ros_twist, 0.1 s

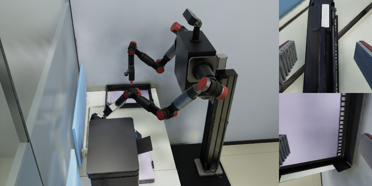R 356 -407 174, -1 -26 -96, -3 -96 26, 69. L 547 -51 134, 44 -42 -79, -69 -72 0, 55. Camera 491 1562 1398, -8 -82 -56, -99 10 0

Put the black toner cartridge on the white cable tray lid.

right_twist: {linear: {x: 0.000, y: 0.000, z: 0.000}, angular: {x: 0.00, y: 0.00, z: 0.00}}
right_gripper: {position: 0.070}
left_twist: {linear: {x: -0.085, y: 0.035, z: 0.125}, angular: {x: 0.00, y: 0.00, z: 0.00}}
left_gripper: {position: 0.056}
